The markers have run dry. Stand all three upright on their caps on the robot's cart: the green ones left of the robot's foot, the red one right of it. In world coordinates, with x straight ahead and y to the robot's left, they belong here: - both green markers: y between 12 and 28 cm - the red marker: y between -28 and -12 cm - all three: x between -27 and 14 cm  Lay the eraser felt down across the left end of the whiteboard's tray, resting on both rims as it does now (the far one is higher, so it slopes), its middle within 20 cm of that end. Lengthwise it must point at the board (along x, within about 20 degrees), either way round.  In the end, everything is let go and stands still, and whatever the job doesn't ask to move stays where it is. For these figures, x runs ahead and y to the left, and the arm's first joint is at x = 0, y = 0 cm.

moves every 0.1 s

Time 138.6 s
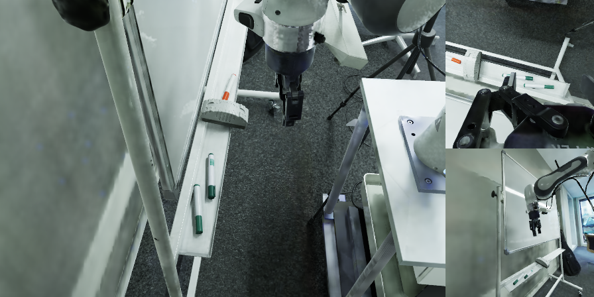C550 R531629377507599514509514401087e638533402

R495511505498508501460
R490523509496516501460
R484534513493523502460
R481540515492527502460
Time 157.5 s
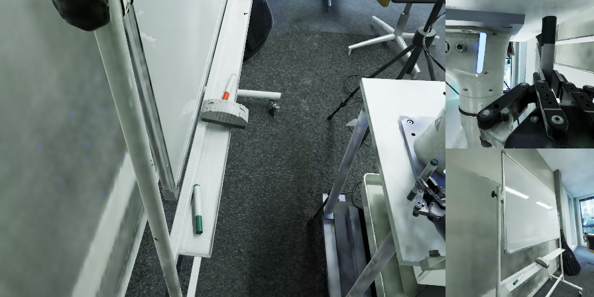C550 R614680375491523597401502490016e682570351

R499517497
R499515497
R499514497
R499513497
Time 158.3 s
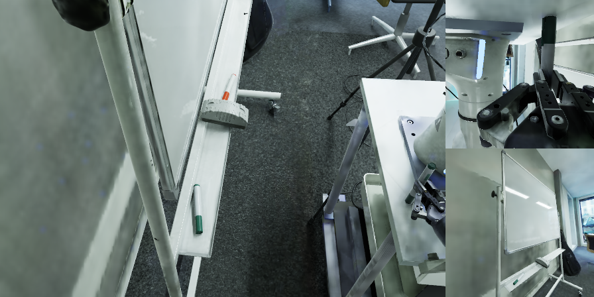C550 R614682375490524597401502489016e683572351

hold
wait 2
R500500500500500500534
R500500499500500500534
R501498490498500499534
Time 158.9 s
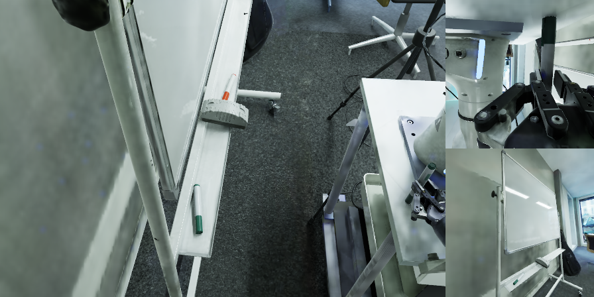C550 R614682375490524597401502489029e683572351

R501496481495501499525
R495492470491502497516
R489488463487503496507
R476488472484504495500
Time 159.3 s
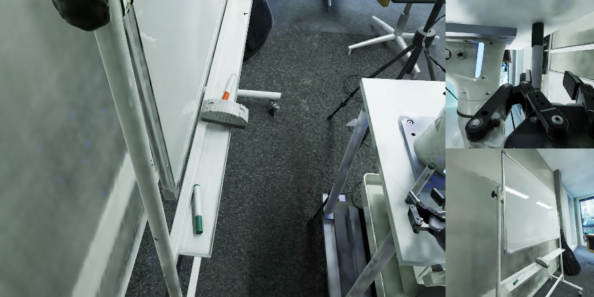C550 R611682367489531594401503488049e682571351

R467490483483505494500
R459494494482505494500
R468496501486505495500
R466497505486504495500
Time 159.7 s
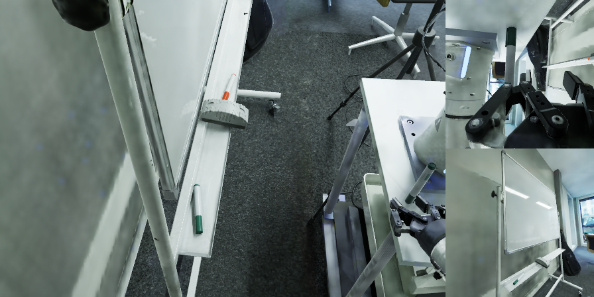C550 R600680362495545589400505491049e676567350

R465498507486502495500
R460499506484501496500
R470498507487501496500
R469499507486501496500e463469515
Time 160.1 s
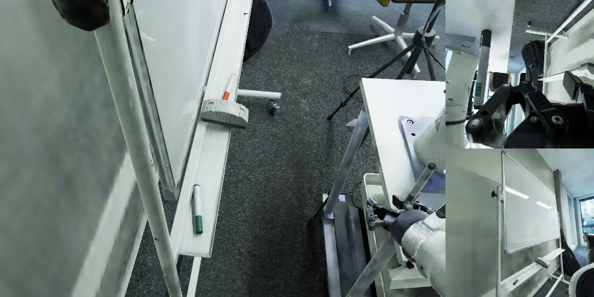C550 R587680362496556583401506491049e670564350

R467500507485501497500e461469517
R461501507483501497500
R470501507486501497500
R469502507485501497500
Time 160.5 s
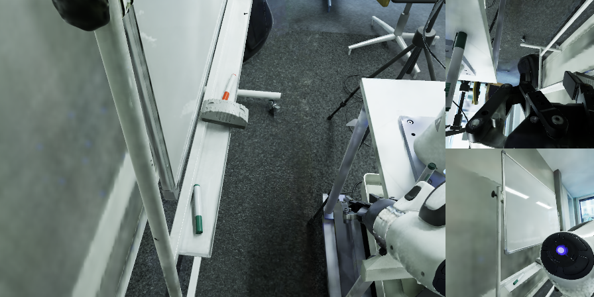C550 R575681363496566575401505490049e662560351

R468503507484500498500
R463504507483499498500
R472503507486500498500
R470504508485500498500
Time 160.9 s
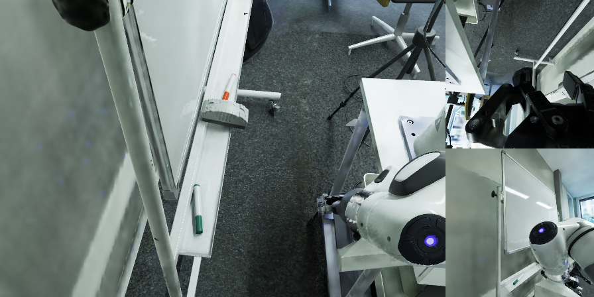C550 R563682364495575566401504489049e655558352

R468505507483500499500
R463506507481499500500
R473505506484500499500
R472506506483500499500
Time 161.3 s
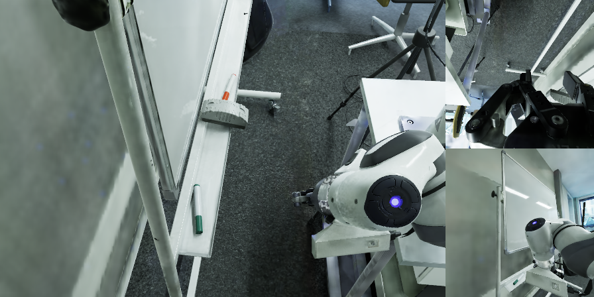C550 R550683366492582556401500486049e647555353

R471508504482500500500
R466510503480500501500
R475509503483500501500
R473509503482500501500
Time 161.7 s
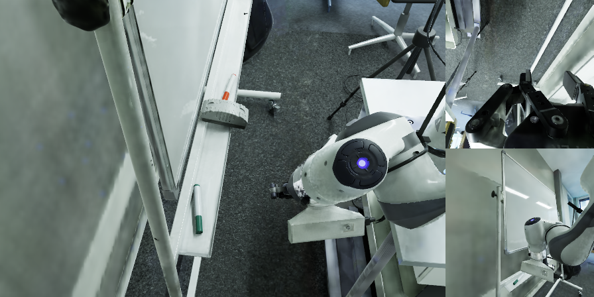C550 R539684368489589544401495485049e638554355

R470509502481499502500
R465510502479498503500
R474507501483499502500
R472505502483499503500
